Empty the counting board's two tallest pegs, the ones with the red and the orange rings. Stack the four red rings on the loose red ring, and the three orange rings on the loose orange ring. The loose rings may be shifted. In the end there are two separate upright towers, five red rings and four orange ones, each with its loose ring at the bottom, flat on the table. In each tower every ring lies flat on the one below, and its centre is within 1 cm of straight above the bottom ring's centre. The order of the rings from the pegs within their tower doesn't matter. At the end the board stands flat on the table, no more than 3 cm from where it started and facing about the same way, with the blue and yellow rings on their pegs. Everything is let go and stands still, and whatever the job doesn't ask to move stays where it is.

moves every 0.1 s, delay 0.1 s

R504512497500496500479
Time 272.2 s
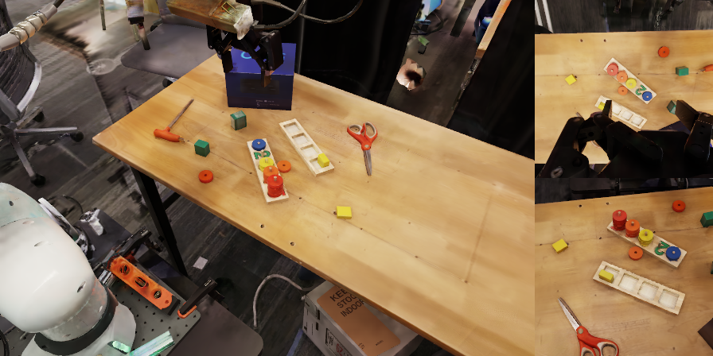C549 R492605397505600498419505559081e412535305

R508524495500493501479
R512537492501491501481
R516545490501490501490
R516546490501490501500
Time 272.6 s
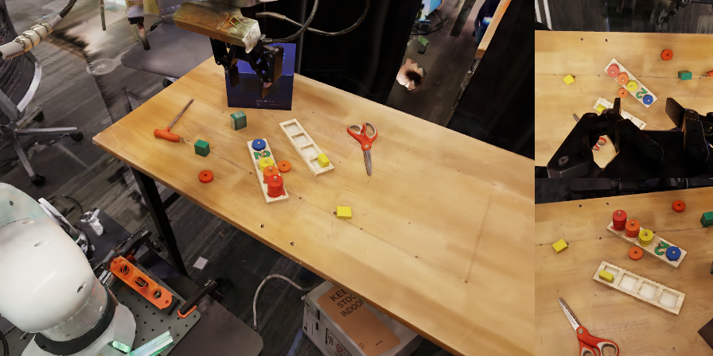C549 R494614395504600498415504553059e413535306

R516546490501490501500
R516545490501490501500
R516544490501491500500
R515545490501491500500
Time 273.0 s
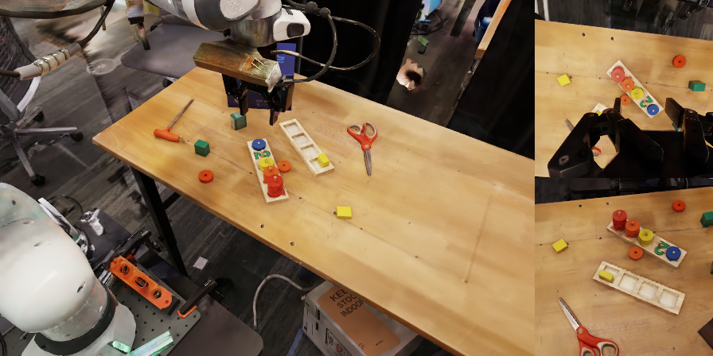C549 R498628392502600499411502546059e416534308

R515545490501491500500
R515545490501491500500
R515544491501491500500
R513540492501491500500
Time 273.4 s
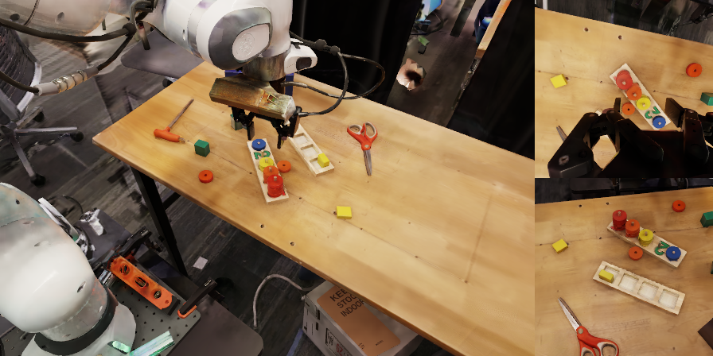C549 R501641389501600499408501538059e420534311

R511535493501492500500
R510529495501493500500
R508522496501495500500
R507517498501495500500
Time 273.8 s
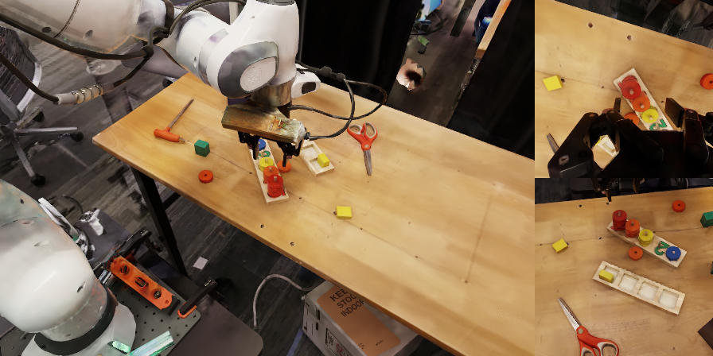C549 R503651388500600499405501532059e424535314

R506514499502495500500
R505512499502496500500
R504511499502496500500
R504510499502496501500
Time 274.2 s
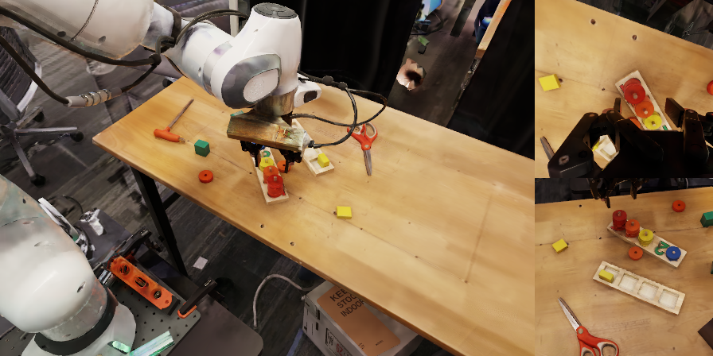C549 R504655387500600498404501528059e426535316

R503510499502496501500
R504510500502497501500
R503508500502498500500
R503505500
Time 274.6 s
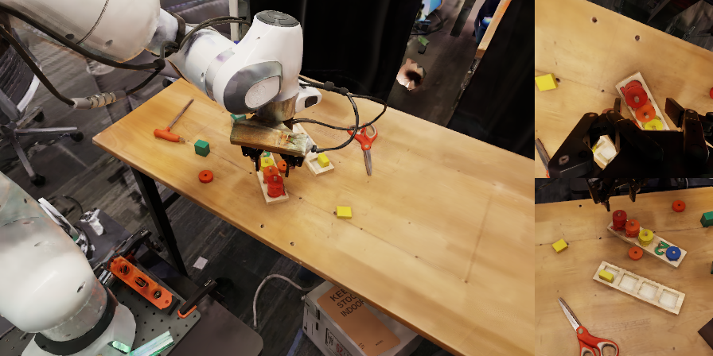C549 R504658387500600498403500526059e427535318

R503502500
R502500500
R502500500
hold
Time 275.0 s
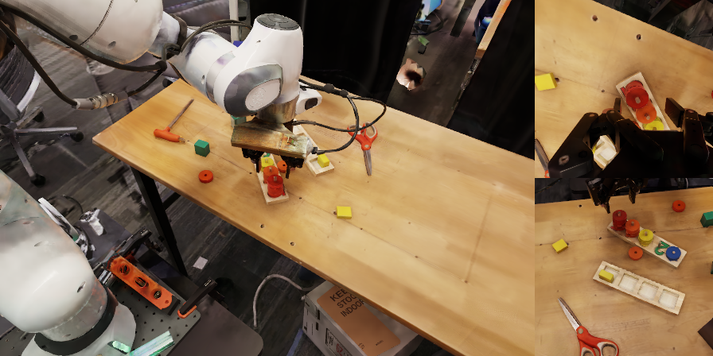C549 R505658387500600499403500525059e428535318

hold
hold
hold
hold
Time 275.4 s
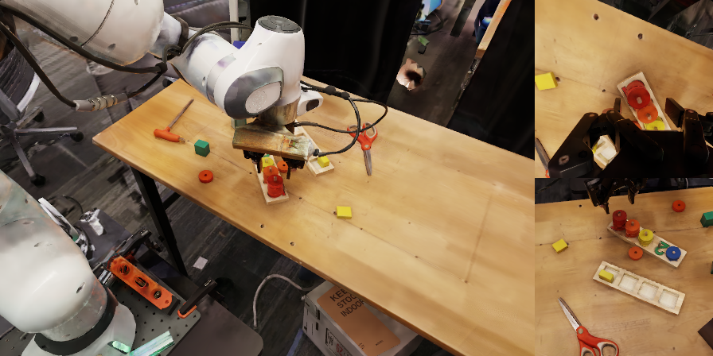C549 R505659387500600500403500525059e428535318

hold
R501509501
R503518501
R503527501
R503530501
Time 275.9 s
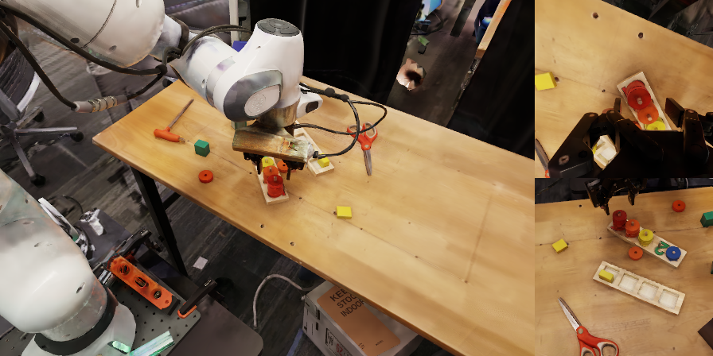C549 R505661387500600501403500525059e429536319

R503529501
R503524501
R503519501
R503515501
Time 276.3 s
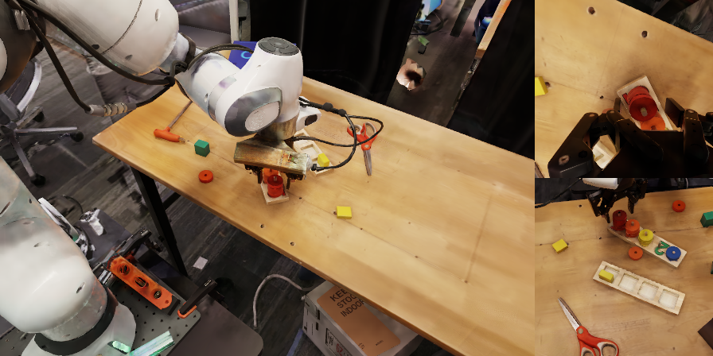C549 R505669387500600501403500525059e432536323

R502513501
R502512501
R502512501
R502512501
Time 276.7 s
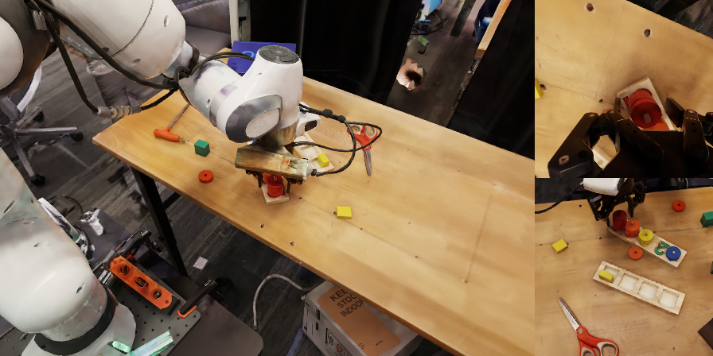C549 R506672387500600501403500525059e434537324

R502510501
R501507501
R501504501
R501503501
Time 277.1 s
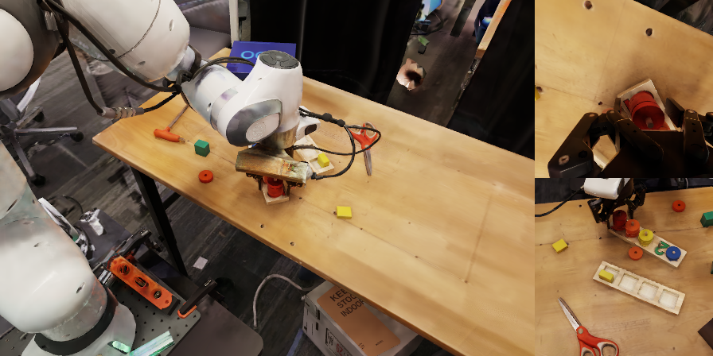C549 R506673387500600500403500525059e435537326

R501502501
R501502501
R501502501
R501502501
R501501501
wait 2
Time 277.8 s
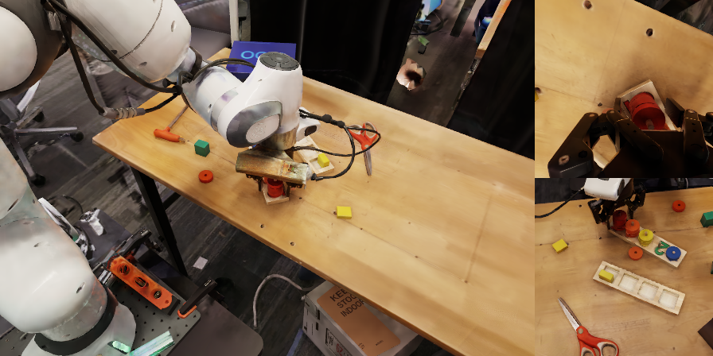C549 R506674387500600500403500525059e435538326

R502499501
R502499501
R501499501
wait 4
R500500500500500500460
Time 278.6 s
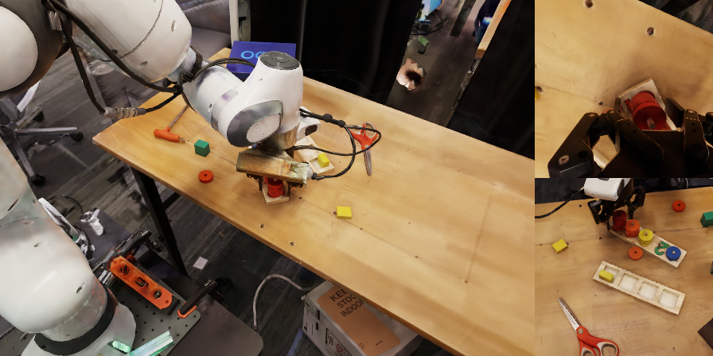C549 R506674387500600500403500525059e435538326

R500500500500500500460
R500500500500500500460
R500500500500500500460
R500500500500500500462
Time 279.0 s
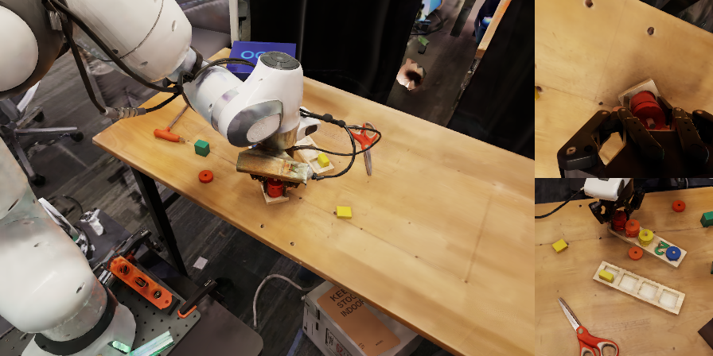C549 R506674387500600500403500525036e435538326

R500500500500500501463
R500500500500500501463
R500500499500500500463
R500500499
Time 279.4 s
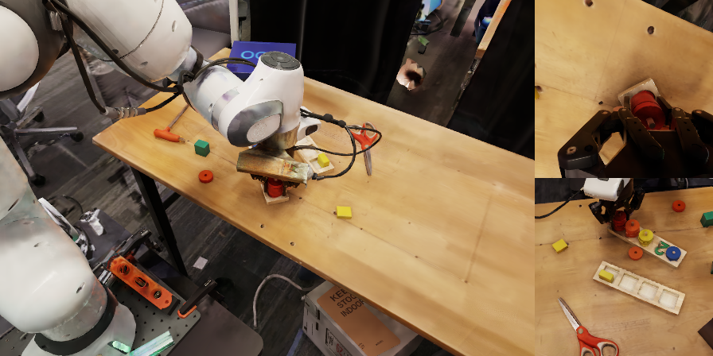C549 R506674388500600501403500525036e435538326

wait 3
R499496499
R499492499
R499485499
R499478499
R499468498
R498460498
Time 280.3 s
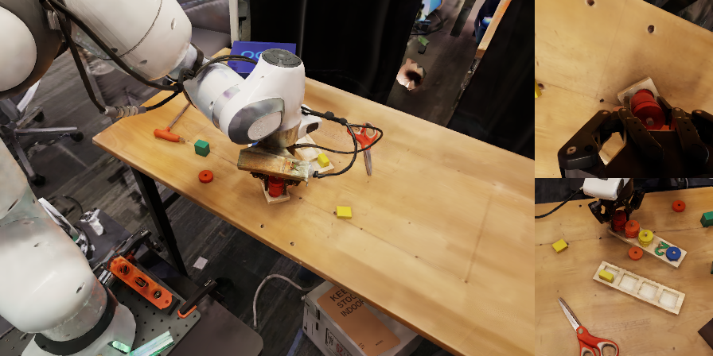C549 R507671388500600501403499525036e434537325

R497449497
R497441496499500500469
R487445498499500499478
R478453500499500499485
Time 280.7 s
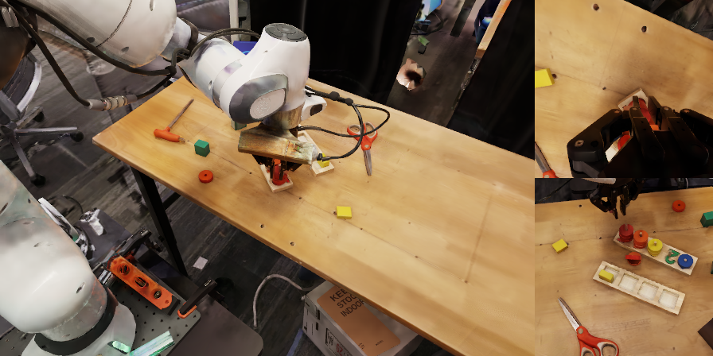C549 R507658389498600502403498525005e430536320

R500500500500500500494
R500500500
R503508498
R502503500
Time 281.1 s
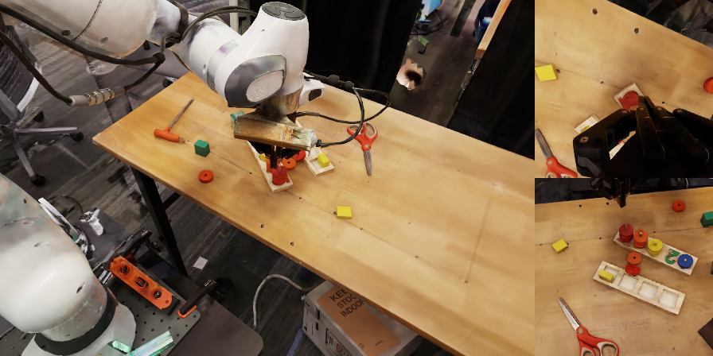C549 R505654389497600502403497524000e427535317

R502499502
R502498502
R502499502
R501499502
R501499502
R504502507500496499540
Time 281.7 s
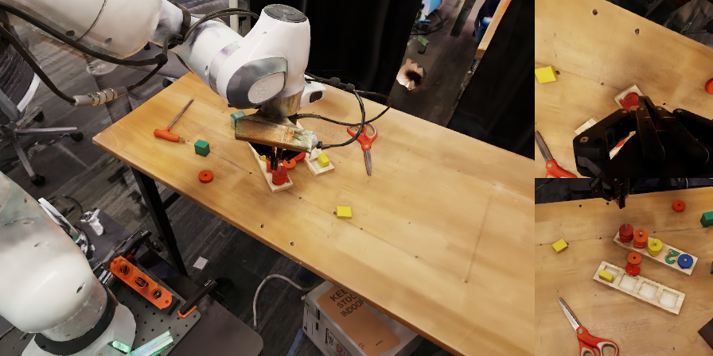C549 R505654389498600502403497524000e427535318

R506505511500494498540
R508508514500492498540
R507508512499493498540
R507508511499494499540
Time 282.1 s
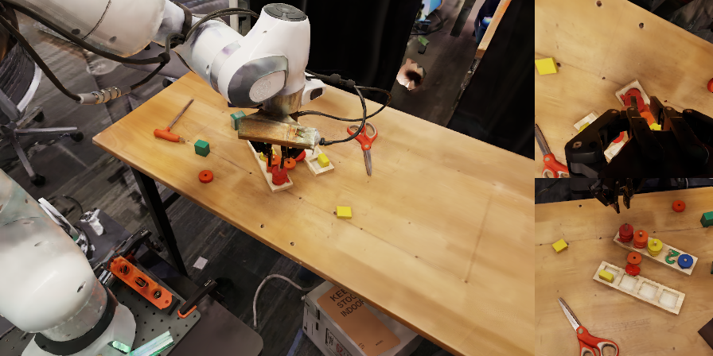C549 R507655392499600503402498519028e429535319

R506507510499494499531
R507506510499494499523
R506506510499494499514
R506506510499494498505
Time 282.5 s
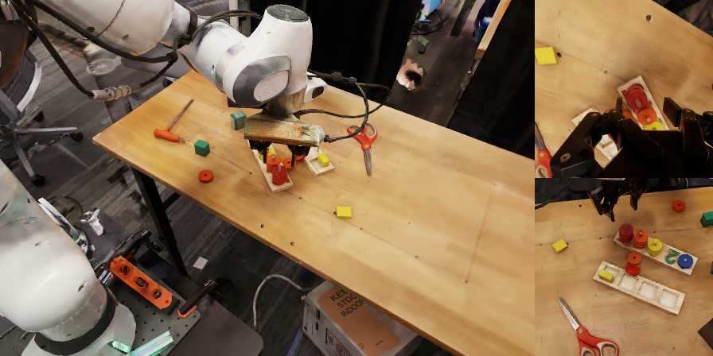C549 R508657394499600502401499515060e431536322

R505506509499494498500
R504504506499495499500
R503503503499497499500
R502502501
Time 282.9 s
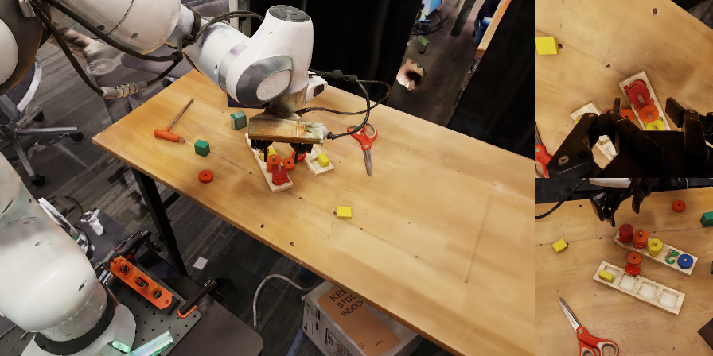C549 R509658396500600502401499511060e432537324

hold
hold
hold
hold
hold
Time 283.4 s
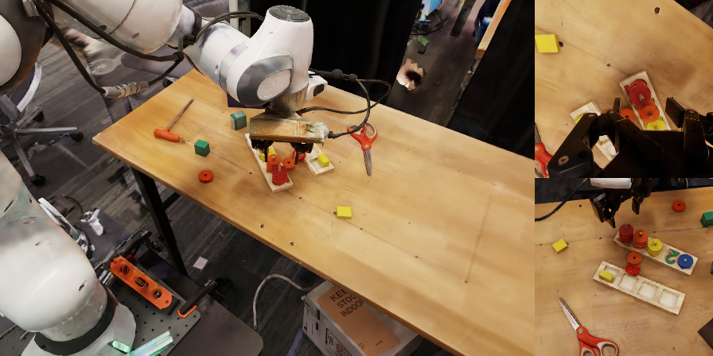C549 R509658397500600502401500510060e432537324

hold
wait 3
R500510501499500500500
R499520502
R499528502
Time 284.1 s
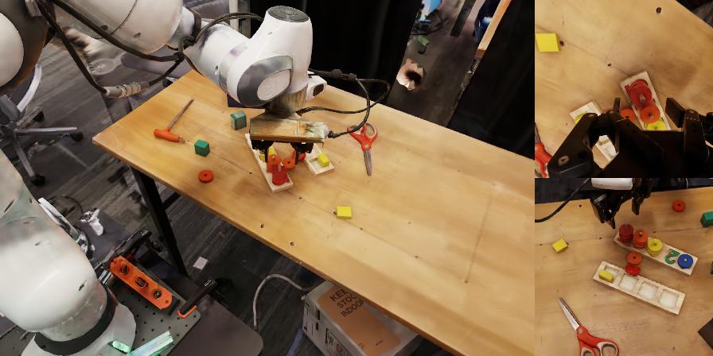C549 R509659397501600501400501509060e433537325

R499531501498501500500
R498529499
R497523498
R497518498
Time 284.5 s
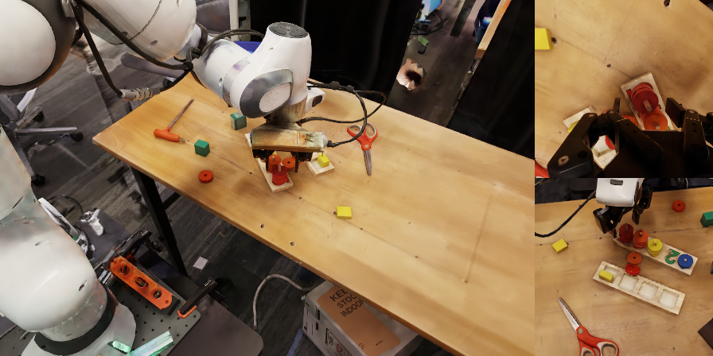C549 R510668398501600500400501509060e437539329

R497513498
R496511498
R496511497
R496511497
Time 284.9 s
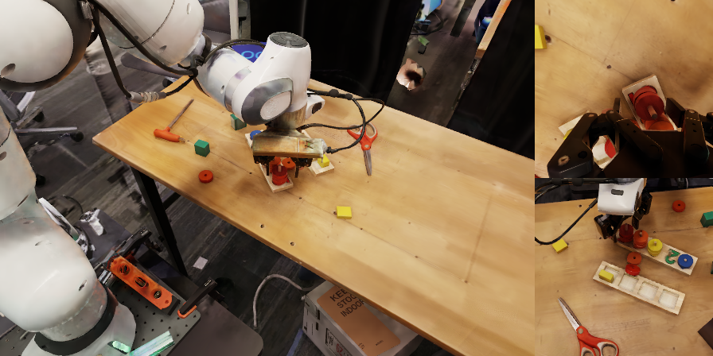C549 R510672398501600499400501509060e439540332

R496511497
R495509497
R495506497
R495503497
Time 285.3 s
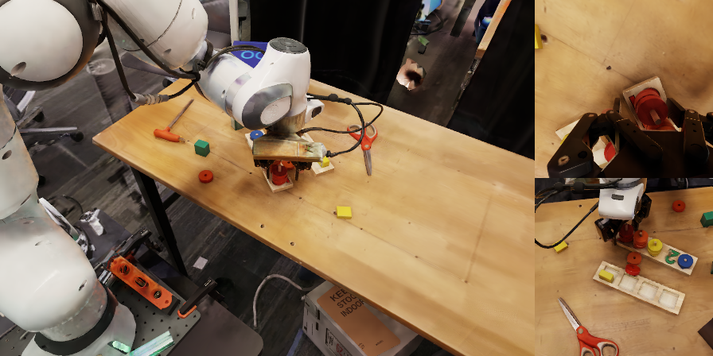C549 R510674398501600499400501509060e440540333

R495501497
R495500497
R495500497
R496499498
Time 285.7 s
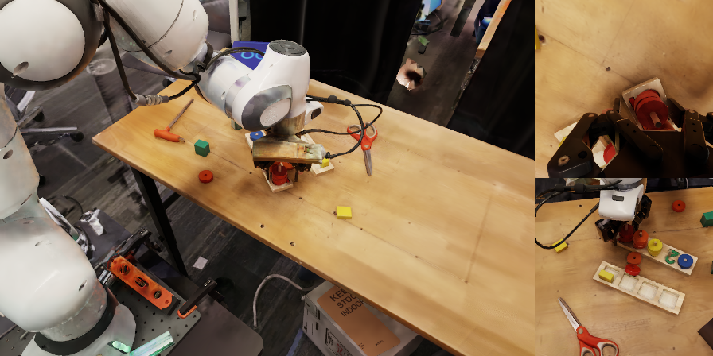C549 R510675397501600499400501509060e440540333

R497498498
R497497499
R498497499
R498497500
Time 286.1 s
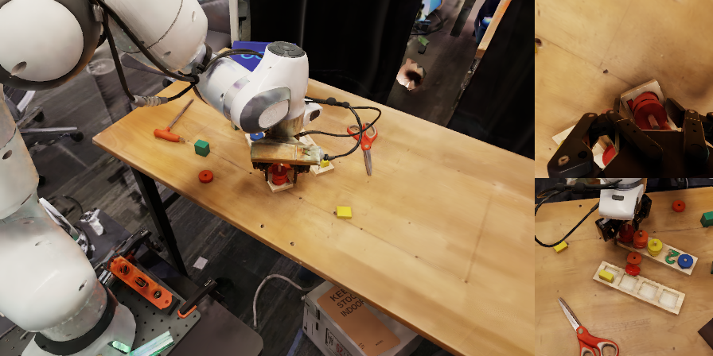C549 R509675397501600499400501510060e440540333

R499498500
hold
hold
hold
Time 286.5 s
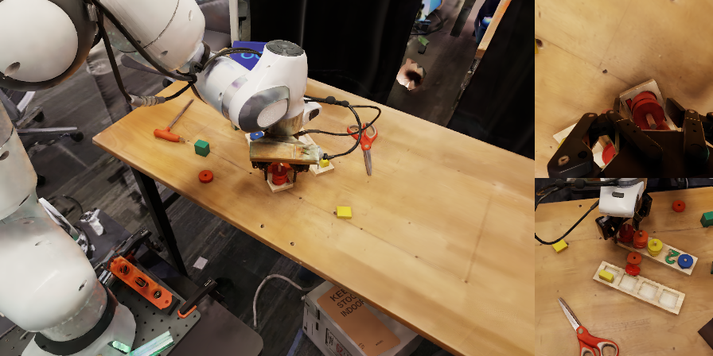C549 R509674397501600499401501510060e439540332

hold
R500501501500500501460
R500501500500500501460
R500501500500500501460
R501501500500499500460
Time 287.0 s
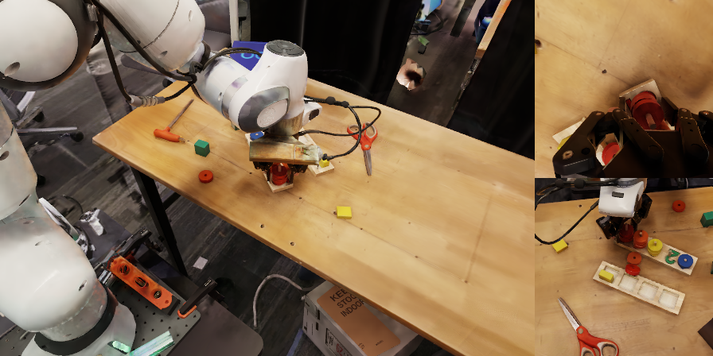C549 R509674397501600500401501511038e439540332

R501501500500499500461
R501501500499499500463
R501501500499499500463
R501501500499499500463
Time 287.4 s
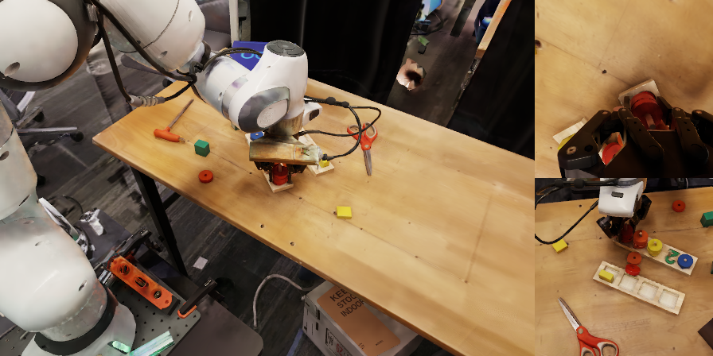C549 R509674397501600500401501510036e439540332

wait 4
R499500496
R498498492
R497498488
R496498484
R494497479
R493497476
R492497474
